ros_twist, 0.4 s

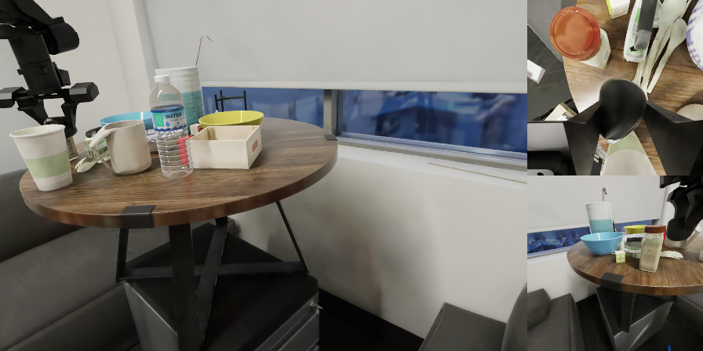R 447 166 97, 13 14 -98, 68 -73 -1, 39. Camera 129 -611 229, 76 54 -37, 56 -82 -6

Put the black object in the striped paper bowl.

twist: {linear: {x: 0.002, y: 0.000, z: 0.011}, angular: {x: 0.00, y: 0.00, z: 0.00}}
gripper: {position: 0.034}
